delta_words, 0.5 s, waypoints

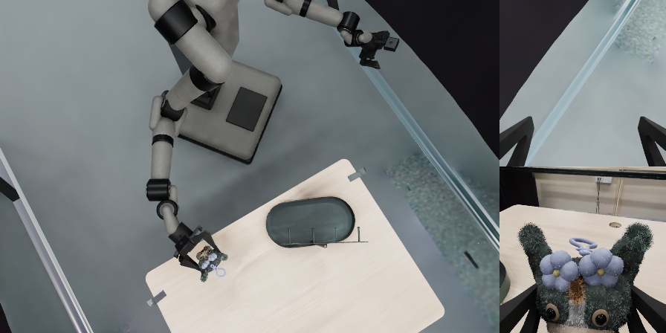R -113 954 -102, 74 18 -65, -66 0 -75, 65. L 526 1184 655, 73 66 -18, -39 20 -90, 89. Base. Camera 1113, 0 98 18, 100 0 0

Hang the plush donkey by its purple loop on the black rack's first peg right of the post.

R right 0 tipaway 1 close 4 L right 0 tipaway 0 close 1 B503525504
